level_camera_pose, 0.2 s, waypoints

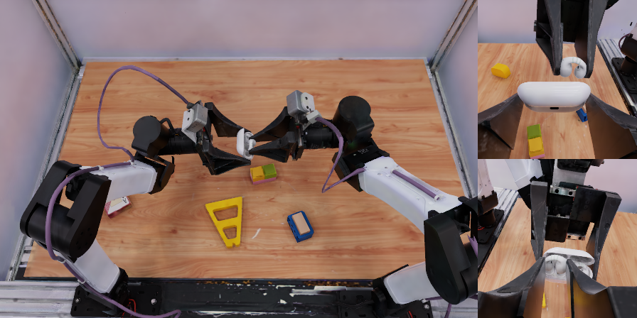R 15 671 426, -100 -3 -3, -3 -13 99, 25. L -6 708 445, 99 -14 -3, -3 -2 -100, 69. Camera 943, -2 86 50, 100 3 0
R504668357400497497497487599025 L498677361599486497497498400069

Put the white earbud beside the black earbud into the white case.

R503670357400497497497487599000 L498677361599486497497498400028
